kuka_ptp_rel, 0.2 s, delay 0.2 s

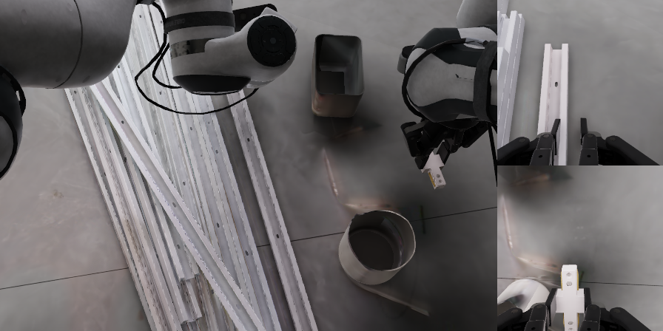R joints -4 3 14 -137 1 128 -6, 438 -306 129, -18 -1 -98, 25 -97 -4, 33. L joints -16 51 -22 -89 67 138 -97, 661 16 19, 46 16 -87, 30 -95 -1, 26. Camera 47 -35 883, 43 2 -90, 6 -100 0

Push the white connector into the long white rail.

R: PTP_REL {A1 -0.21, A2 0.13, A3 0.12, A4 0.16, A5 0.01, A6 -0.24, A7 0.05}
R: GRIP(0.0)
L: PTP_REL {A1 -3.33, A2 -0.80, A3 2.99, A4 -1.47, A5 5.46, A6 -0.63, A7 -6.86}
